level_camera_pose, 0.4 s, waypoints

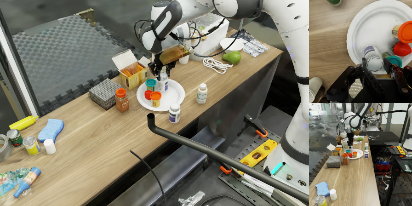R 35 831 1010, 3 100 -1, -85 2 -53, 40. Camera 912, 0 70 71, 100 0 0
R509708502503600499415502447040

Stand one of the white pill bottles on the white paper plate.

R508708503500600500416500446053
